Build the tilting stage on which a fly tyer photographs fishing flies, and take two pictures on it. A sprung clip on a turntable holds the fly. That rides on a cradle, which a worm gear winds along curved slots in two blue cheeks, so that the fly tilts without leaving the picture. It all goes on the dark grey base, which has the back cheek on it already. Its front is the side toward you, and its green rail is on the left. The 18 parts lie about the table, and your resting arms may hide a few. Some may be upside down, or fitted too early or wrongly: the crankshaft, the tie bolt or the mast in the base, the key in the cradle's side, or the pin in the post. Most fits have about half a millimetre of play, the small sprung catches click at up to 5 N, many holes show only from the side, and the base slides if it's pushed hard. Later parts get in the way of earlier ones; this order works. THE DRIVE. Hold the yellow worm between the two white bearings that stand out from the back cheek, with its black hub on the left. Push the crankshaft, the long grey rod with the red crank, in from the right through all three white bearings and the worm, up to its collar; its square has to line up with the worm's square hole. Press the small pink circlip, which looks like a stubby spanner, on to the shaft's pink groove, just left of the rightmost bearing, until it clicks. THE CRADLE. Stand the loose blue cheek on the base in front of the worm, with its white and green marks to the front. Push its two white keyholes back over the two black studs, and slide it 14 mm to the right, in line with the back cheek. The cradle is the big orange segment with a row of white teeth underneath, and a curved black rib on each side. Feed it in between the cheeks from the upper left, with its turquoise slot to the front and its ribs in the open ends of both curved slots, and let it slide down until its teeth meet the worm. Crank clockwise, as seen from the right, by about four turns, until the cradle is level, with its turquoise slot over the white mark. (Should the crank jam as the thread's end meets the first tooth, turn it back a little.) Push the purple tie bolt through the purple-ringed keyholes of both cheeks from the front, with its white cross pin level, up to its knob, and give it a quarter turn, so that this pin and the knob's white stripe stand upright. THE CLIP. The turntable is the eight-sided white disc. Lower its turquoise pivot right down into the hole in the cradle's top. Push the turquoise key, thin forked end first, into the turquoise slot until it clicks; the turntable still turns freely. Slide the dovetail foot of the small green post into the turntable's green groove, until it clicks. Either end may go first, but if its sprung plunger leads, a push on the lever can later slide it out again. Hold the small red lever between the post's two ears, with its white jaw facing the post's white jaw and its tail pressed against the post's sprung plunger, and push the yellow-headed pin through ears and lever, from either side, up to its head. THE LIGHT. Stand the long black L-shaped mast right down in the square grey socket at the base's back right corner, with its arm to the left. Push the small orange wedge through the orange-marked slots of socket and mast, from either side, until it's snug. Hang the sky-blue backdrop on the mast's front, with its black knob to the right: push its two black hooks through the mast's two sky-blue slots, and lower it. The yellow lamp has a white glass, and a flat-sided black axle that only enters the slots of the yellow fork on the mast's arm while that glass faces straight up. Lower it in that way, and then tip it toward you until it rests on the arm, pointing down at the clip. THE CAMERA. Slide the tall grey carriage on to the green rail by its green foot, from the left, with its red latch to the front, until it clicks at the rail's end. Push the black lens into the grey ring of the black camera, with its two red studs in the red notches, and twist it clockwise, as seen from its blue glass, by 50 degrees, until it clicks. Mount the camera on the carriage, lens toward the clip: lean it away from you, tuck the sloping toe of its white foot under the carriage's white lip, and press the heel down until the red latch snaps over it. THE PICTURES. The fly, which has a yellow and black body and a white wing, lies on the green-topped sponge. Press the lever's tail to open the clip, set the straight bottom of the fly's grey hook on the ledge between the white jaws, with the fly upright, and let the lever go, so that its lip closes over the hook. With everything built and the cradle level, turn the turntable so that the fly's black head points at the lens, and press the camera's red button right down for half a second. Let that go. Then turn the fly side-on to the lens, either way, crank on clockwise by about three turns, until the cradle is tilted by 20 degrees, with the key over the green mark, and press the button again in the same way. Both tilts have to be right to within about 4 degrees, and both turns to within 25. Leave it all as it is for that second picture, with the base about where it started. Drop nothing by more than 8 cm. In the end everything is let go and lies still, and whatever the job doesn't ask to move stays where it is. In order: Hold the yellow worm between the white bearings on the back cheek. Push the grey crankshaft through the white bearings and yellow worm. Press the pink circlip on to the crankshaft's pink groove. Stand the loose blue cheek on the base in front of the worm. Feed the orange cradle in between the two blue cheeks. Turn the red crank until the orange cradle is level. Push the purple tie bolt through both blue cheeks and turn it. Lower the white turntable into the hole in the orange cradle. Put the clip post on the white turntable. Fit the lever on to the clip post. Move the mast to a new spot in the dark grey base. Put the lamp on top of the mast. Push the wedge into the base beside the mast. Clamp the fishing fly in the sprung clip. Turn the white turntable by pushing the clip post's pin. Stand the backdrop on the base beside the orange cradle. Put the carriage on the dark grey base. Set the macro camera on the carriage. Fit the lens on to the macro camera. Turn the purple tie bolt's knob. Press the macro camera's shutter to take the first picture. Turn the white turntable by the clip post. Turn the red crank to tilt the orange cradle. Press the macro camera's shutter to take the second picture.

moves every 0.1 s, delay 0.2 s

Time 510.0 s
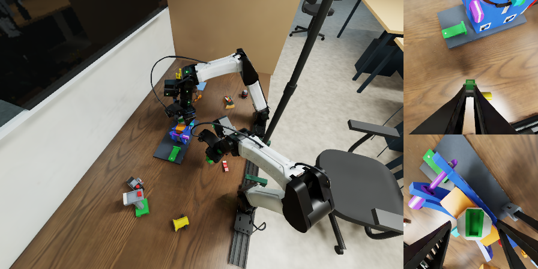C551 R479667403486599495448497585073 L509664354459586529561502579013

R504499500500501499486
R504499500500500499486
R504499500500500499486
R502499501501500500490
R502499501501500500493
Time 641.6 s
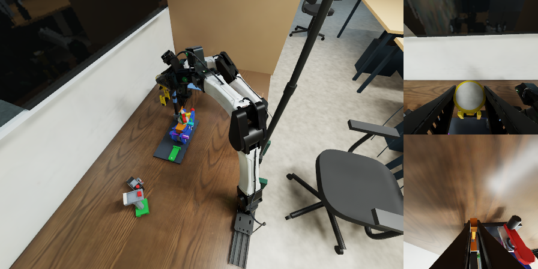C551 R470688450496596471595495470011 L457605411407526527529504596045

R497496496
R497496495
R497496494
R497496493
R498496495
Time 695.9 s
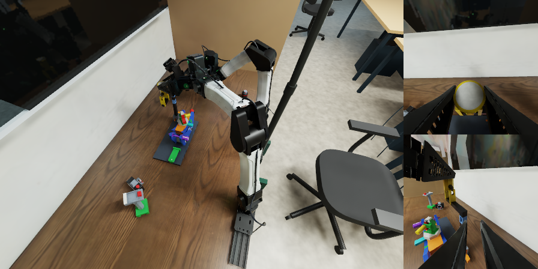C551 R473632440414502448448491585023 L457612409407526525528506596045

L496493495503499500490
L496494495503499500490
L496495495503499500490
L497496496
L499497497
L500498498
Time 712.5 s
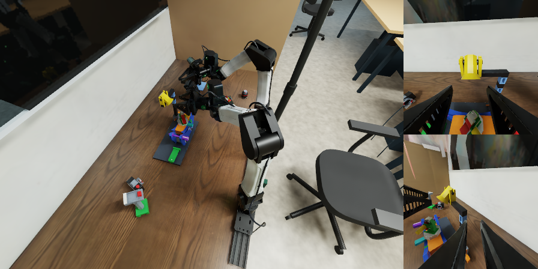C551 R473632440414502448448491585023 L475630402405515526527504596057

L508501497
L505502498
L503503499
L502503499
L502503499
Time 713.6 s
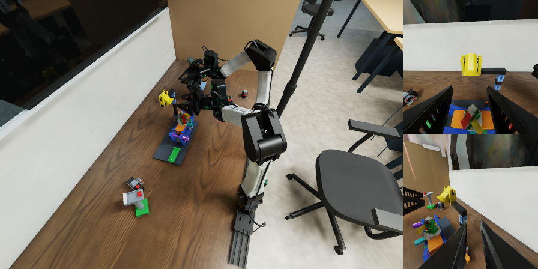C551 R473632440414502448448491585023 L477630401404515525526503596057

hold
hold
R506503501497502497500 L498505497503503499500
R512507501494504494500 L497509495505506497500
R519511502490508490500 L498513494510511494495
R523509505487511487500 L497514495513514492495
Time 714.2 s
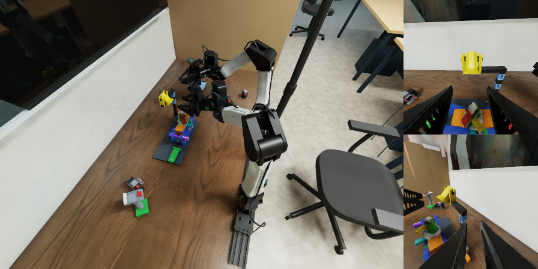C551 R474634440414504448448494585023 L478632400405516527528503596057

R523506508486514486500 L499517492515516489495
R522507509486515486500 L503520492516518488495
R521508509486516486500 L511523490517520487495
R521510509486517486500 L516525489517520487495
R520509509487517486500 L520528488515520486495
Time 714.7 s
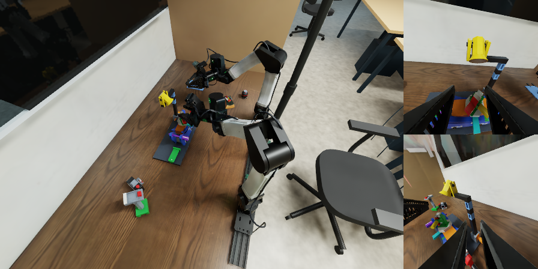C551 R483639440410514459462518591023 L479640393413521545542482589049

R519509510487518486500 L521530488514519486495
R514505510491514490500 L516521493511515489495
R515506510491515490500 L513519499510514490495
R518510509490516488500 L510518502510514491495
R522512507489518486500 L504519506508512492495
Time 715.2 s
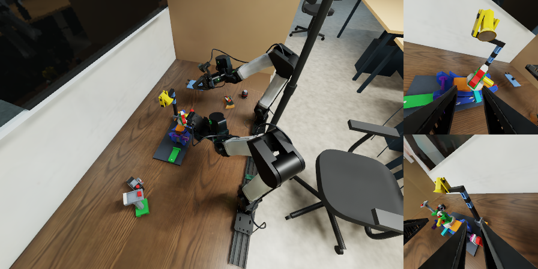C551 R490643442408526472483537591023 L486651386427524563553461576040

R522511508490519486500 L499521512505510492495
R523512509491520486500 L498518512502508494495
R523513509491521486500 L498512507500505496495
R524514508492521486500 L497504505501503498495
R524514509493522486500 L496503503501502499495
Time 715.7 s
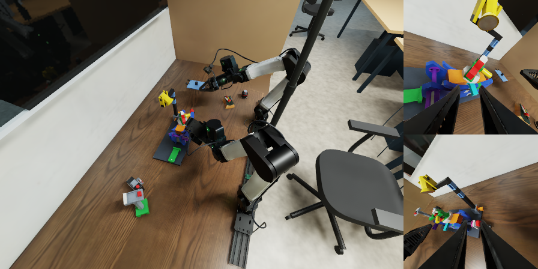C551 R499649443411543488512550586023 L487656387435524572556452567031

R525515507494522486505 L495503503500502499495
R526516506495522486505 L495503502500501499495
R527517506496523486500 L497503503500501500495
R528517507497524486500 L498499503500501500495
R530517508498525486500 L498498502501500500495
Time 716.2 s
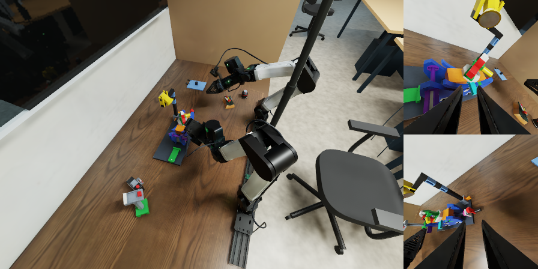C551 R510654445421561504543551574027 L486658388436525573556451566023

R532518509500525487500 L498496502501500501495
R533518509502526488500 L498498501500500501495
R534519509503526488500 L499498501500500500495
R535519510505527488500 L499498501500500500495
R536518511507528489500 L500499500500500500495
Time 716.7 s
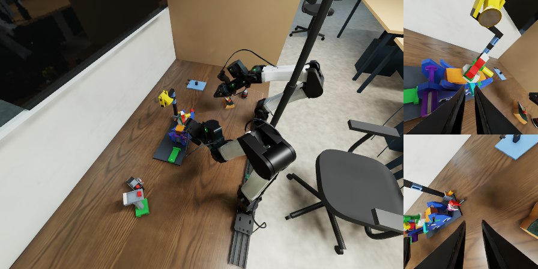C551 R522662445438575522570541559027 L486657388437525573557450566014

R538518513510528490500 L500501500500500500495
R538517515513529491500 L500501499499500500495
R538517517515528493500 L500501499499500500495
R537516518517528494500
R534515521520527497500
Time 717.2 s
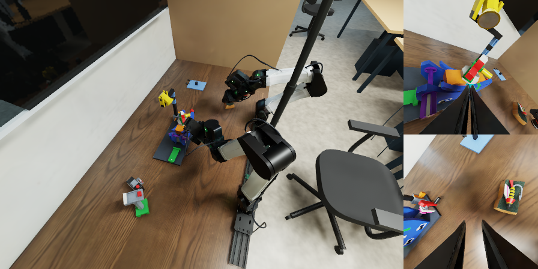C551 R535671446460581544589522541027 L486657388437525573557451566000

R529513522521525499500
R522507520518520500500
R515505521517516501500
R510503520516513502500
R509505518514510501500
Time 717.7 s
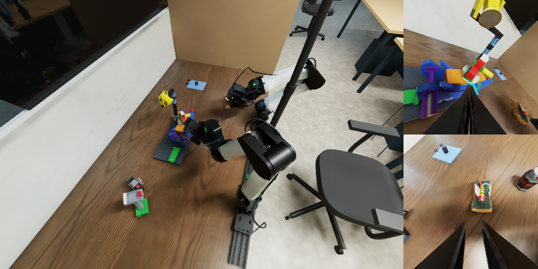C551 R545677452478572566597511521027 L486657388437525573557451566000

R508502514511507500500
R505501512509505500500
R503501512507504501500
R504503512506503500500
R506504512505502498500
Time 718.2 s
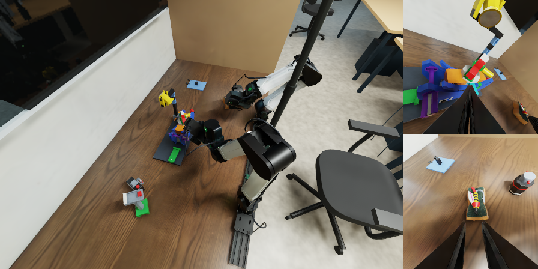C551 R545680456482565573598510515027 L486657388437525573557451566000

R506505512505501496500
R506504510504501496500
R506503507504500495500
R505502504503500496500
R505501503503501497500
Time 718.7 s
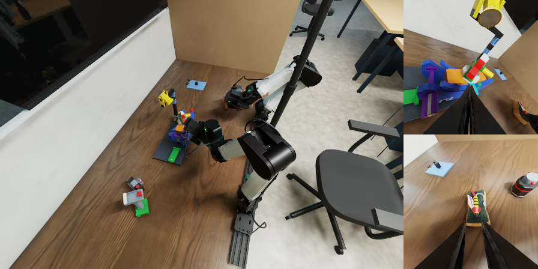C551 R545681459483564575598511514027 L486657388437525573557451566000

R505501503503501498500
R505500503503501499500
R504500503
R502498503
R501498502
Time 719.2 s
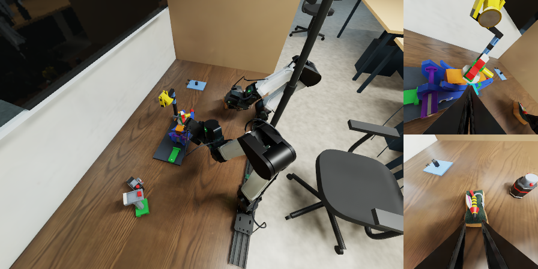C551 R546682459484563576599508514027 L486657388437525573557451566000

R501499501
hold
hold
hold
hold
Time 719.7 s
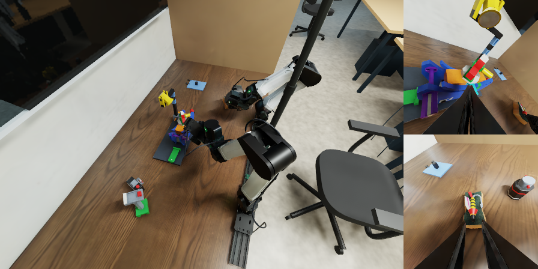C551 R546681460484562577599508514027 L486657388437525573557451566000

R499503505
R499505509500501500500
R500508511500500497505
R499512510499498495505
R499513507498497495500
R499513504498496494500
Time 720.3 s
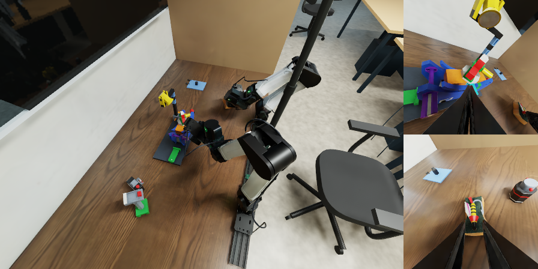C551 R545682464485559580599512510032 L486657388437525573557451566000

R499512503497496495500
R498512503497496496500
R498510500497496497500
R499508497497496496500
R499506496497497497500
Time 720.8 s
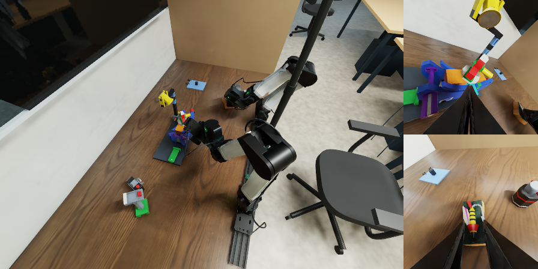C551 R545684467485558580599510511032 L486657388437525573557451566000

R498505497497498498500
R498505497497498498500
R498505497497498499495
R498503498497498499495
R498502498
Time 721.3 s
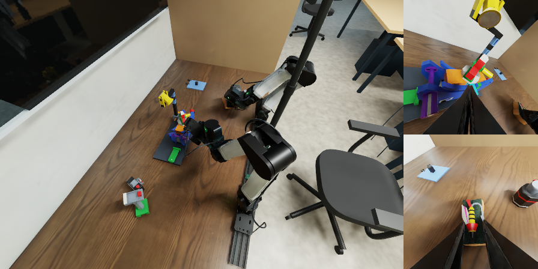C551 R545685467485560579599508512030 L486657388437525573557451566000

R499501499
R498499500
R498498501
R498498501500500501495
R498498501501501501495
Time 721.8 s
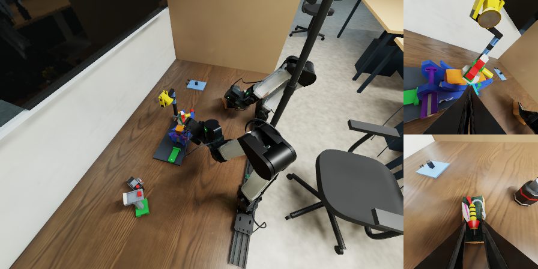C551 R545686466485562577599507514028 L486657388437525573557451566000

R498498501501501501494
R498498501501501501494
R498497501501500501495
R498497501501500502495
R499490501501500501507
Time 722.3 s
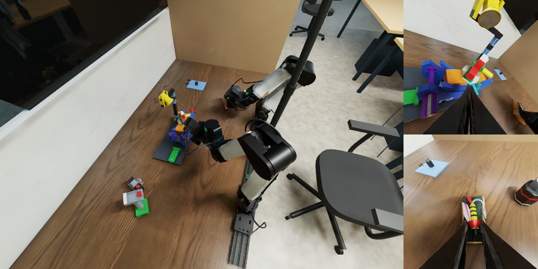C551 R545687466485562577599506514022 L486657388437525573557451566000

R499483500
R498474501
R497470501
R497473501501500503500
R498478501
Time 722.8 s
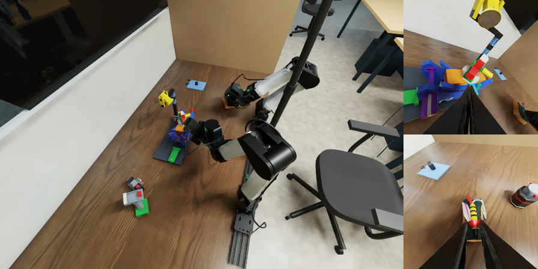C551 R545680466486562577599506514022 L486657388437525573557451566000

R500487501
R500494500
R501498500
hold
hold
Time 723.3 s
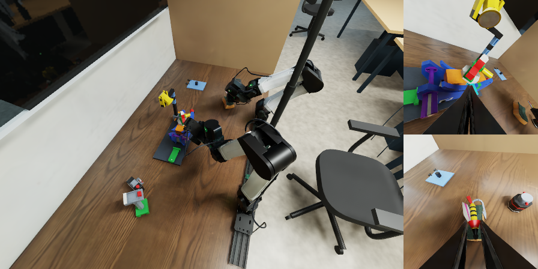C551 R545675466484561577599508514022 L486657388437525573557451566000

hold
R500498501
hold
hold
hold
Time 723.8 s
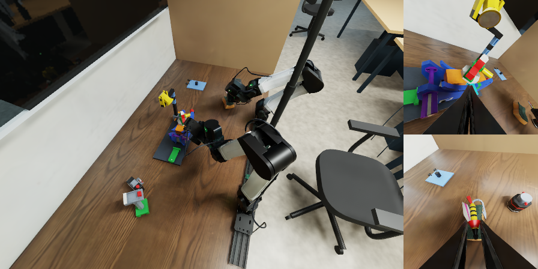C551 R545675466484561577599508514022 L486657388437525573557451566000

hold
R495498495498498502500 L497501504
R489496490495496505500 L494502507
R481492482491494510500 L492503510
R474490476487492515500 L490507512
R470489473484490518500 L493509509
R470490471482489518500 L495507506
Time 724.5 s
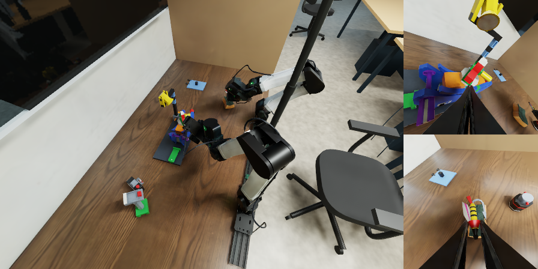C551 R542672463478564573598514517022 L484656390437524573557451566000

R471492470481488517500 L497505504
R471492469480487517500 L498504503
R471492468480486516500 L498505503
R471491468480485516500 L498505503
R471490468480485515500 L498504503
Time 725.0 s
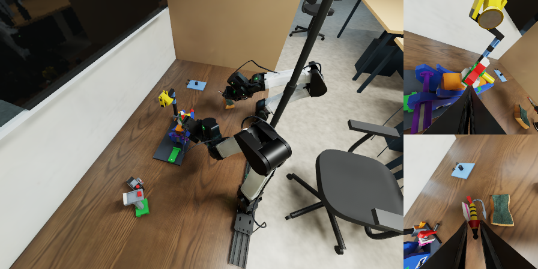C551 R531666455455569556589539524022 L483657391437525573557451566000

R470488468480485516500 L499502502
R470485468480484516500
R471485467480484515500
R472483466480483515500
R472483465480482514500
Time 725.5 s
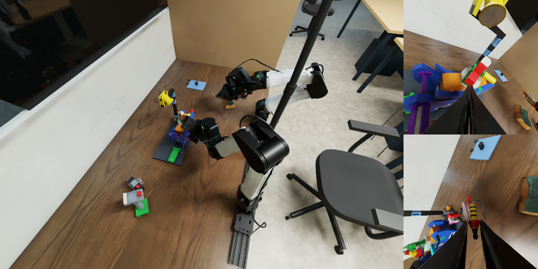C551 R521660445434568532575560527022 L483658392437525573557451566000

R472483465480481513500
R472482464480480513500
R472483462480480512500
R473482461481479511500
R474480461481478511500
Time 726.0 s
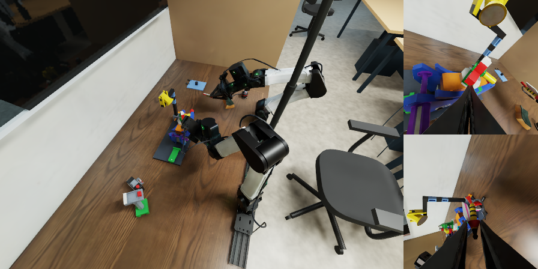C551 R510652435419558506557578527022 L483658392437525573557451566000

R475478460482477510500
R476479459482477509500
R477479459483476509500
R478479459483476508500
R479480457483474507500
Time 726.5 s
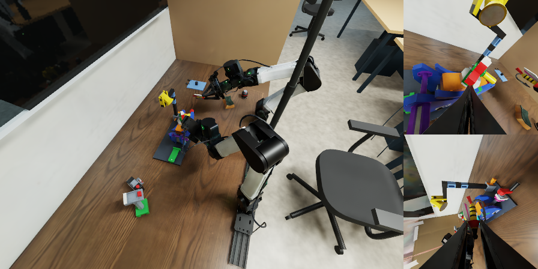C551 R499643425412543478538590523022 L483658392437525573557451566000

R480481456484473506500
R482482456485472506500
R484485458486472505500
R486488459487471505500
R488494462488471504500
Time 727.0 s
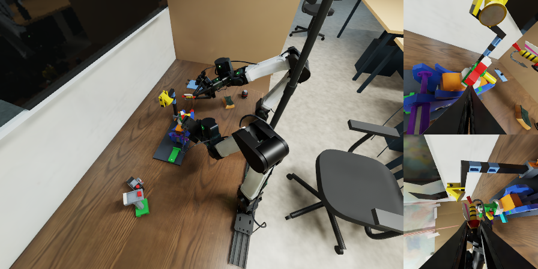C551 R488634414418526450521596516022 L483658392437525573557451566000

R491499465488470502500
R499502472491477500500
R503507477492479499500
R504508480494479501500
R504510484495483499500
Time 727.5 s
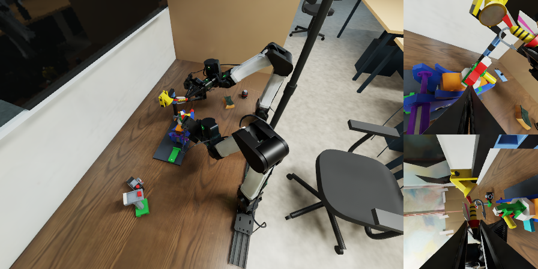C551 R482632407431514429509599510022 L483658392437525573557451566000

R506513487496486497500
R507510490497489499500
R505510492497490500500
R505512492497492498500
R505514493497493497500
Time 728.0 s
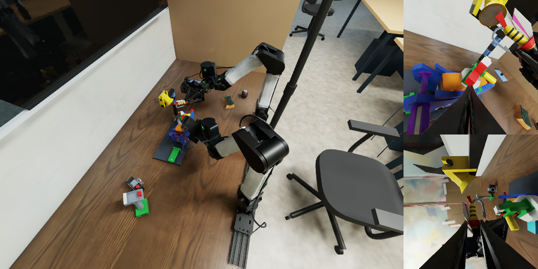C551 R482634404441510420506599509022 L483658392437525573557451566000

R505515494498494497500
R505514495498495497500
R506512495498496497500
R506510495498496497500
R506511495498496496500
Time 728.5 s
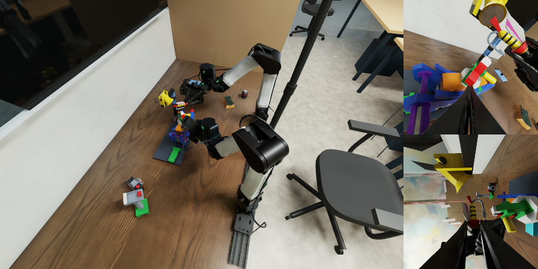C551 R481636404442509419505600508022 L483658392437525573557451566000

R506511495498496496500
R506511495498496496500
R506510495498496497500
R505508496499497497500
R504505497
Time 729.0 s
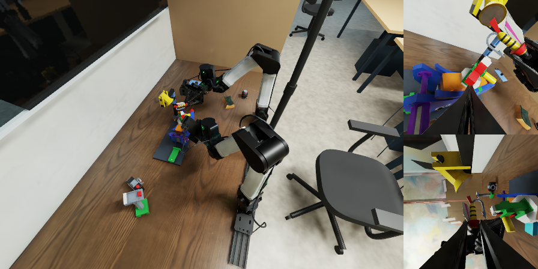C551 R482637403444509418506600507022 L483658392437525573557451566000

R502502498
hold
hold
hold
hold
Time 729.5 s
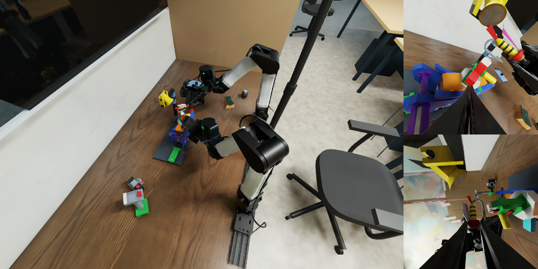C551 R483639403446510417509599506022 L483658392437525573557451566000

hold
hold
L498501501
L496502502
L495503503
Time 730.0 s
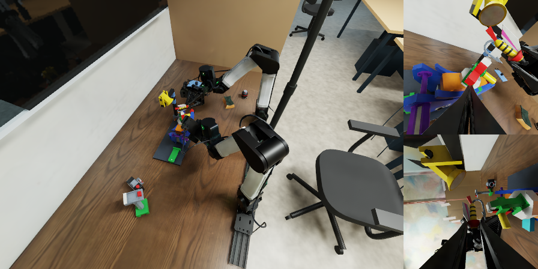C551 R483639403446510417508599507022 L483658392437525573557451566000

L495502502
L497501503
L498500503
L499500503
L499500503
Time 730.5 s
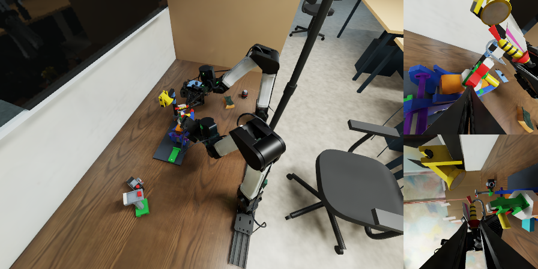C551 R483639403446510417508599507022 L481659393436525573557451566000

L499500504
L499501504
L499500504
L499500505
L500499504
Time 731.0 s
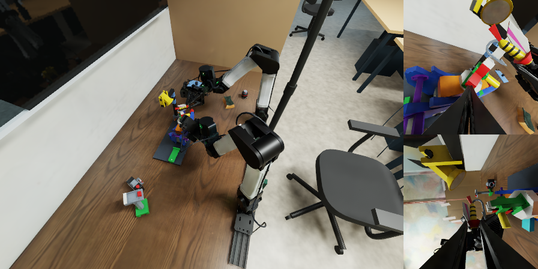C551 R483639403446510417508599507022 L481659394436525573557451566000

L500498504
L500497503
L500497503
L501497503
L500497503
L501497503
L500497502
L500497502
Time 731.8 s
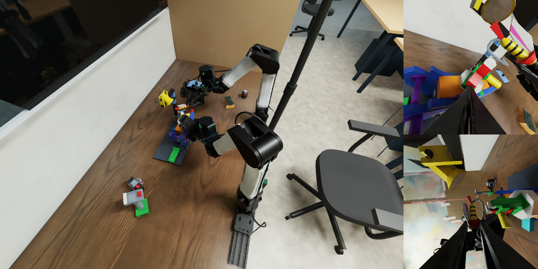C551 R483639403446510417508599507022 L480659394437526573557451566000

L500497501
L500497501
L500497501
L500497501
L500497501
L499497501
L500498500
L500498500
L500498500
L500498500
R500501501499501500500 L499498500
R499501501 L499499500499501499500
R499502501497501499500 L499498501
R499504502497501498500 L500496502498502499500
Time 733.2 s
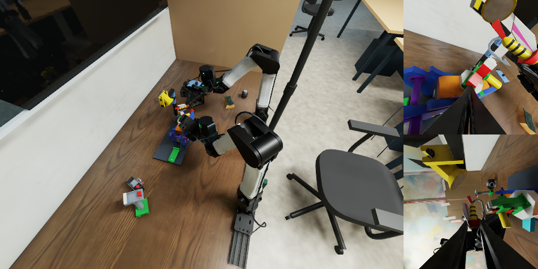C551 R483638403446510417507600507022 L480660395437526573556451567000

R499507502496501496500 L500495501498502499500
R498510502496501495500 L500493501499503500500
R497510502496501496500 L501492500
R497512502497501495500 L501492500
R497513502497501494500 L501492500
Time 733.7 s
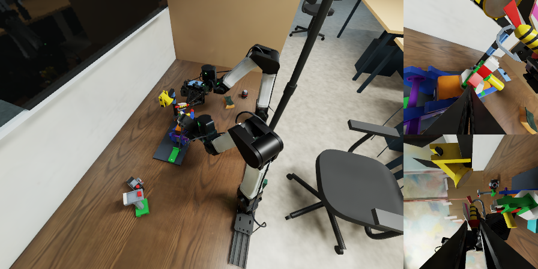C551 R484636402445506417504600505022 L480660395438530572556453568000

R497513502498501495500 L501492500
R497513502498501495500 L501492500
R498510502499501496500 L501493500
R498505501 L501494500
L500494501
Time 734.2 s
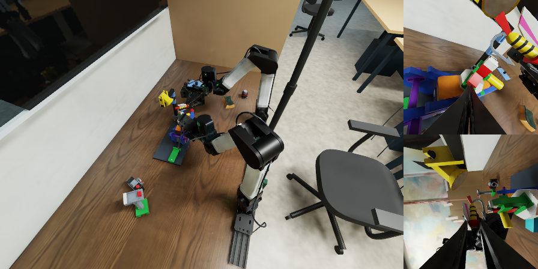C551 R483639403445507417509600502022 L480660395439531573557453567000

L500494501
L500495501
L500495501
L500496501
L500496501
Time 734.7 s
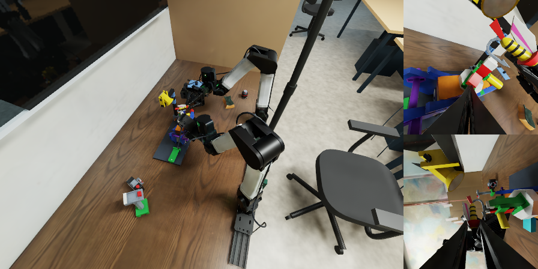C551 R483640403445507417510600502022 L480660395439531573557453567000

L500496501
L500496501
L500497501
L500498501
hold
hold
